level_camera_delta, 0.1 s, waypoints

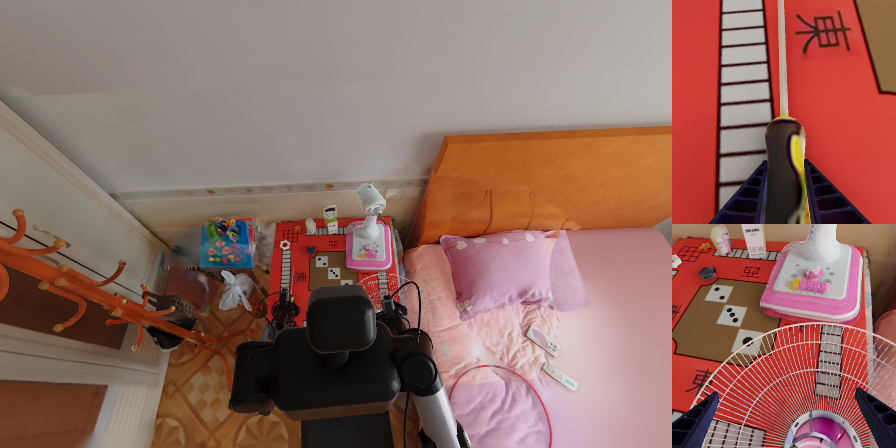R 166 1283 360, -22 57 79, 97 3 24, 103. L -255 1496 432, 2 71 71, 100 0 -2, 29. Camera 1511, -2 86 51, 100 2 0

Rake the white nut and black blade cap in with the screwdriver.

L499494501499500501471
